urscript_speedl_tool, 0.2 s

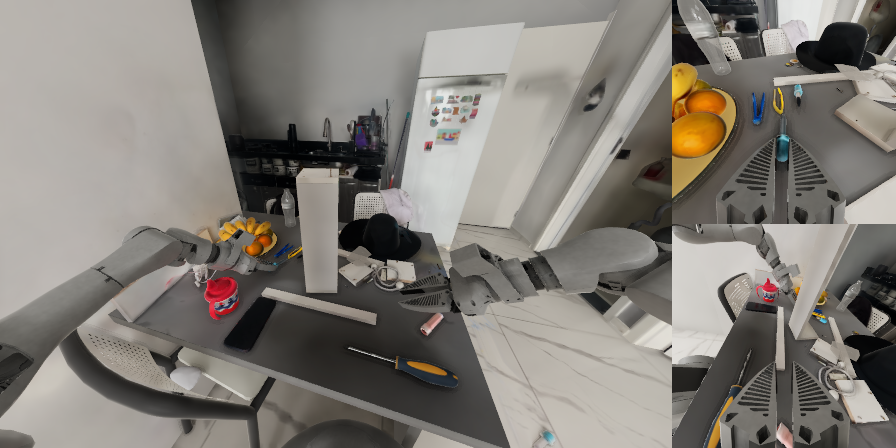R 177 386 345, -69 63 36, 28 -22 93, 26. L -254 502 602, 44 68 59, 80 0 -60, 20. Base. Camera 524, 0 46 89, 100 0 0

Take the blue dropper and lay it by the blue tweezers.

speedl(in_tool([0.000, 0.000, 0.000, 0.00, 0.00, 0.00]), a=5) # right
rq_move(197) # right
speedl(in_tool([-0.001, -0.002, -0.002, 0.00, 0.00, 0.00]), a=5) # left
rq_move(156) # left
set_base([0.000, 0.000, 0.00])
